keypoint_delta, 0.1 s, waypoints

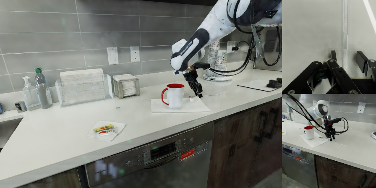R 340 301 867, 42 91 4, 11 0 -99, 40. Camera 314, -1 31 95, 100 5 0

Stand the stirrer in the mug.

R502503499504500459495500539
